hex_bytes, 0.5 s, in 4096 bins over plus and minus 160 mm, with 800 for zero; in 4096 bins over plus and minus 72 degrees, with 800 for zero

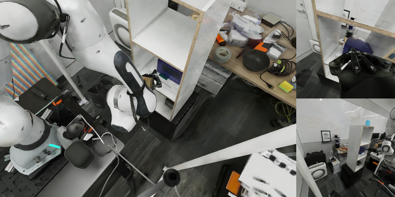R 29 757 521, 40 22 89, 91 -21 -35, 1. Camera 877, 0 89 45, 100 0 0

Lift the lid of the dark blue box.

6E38BA85275D7F9890FEB
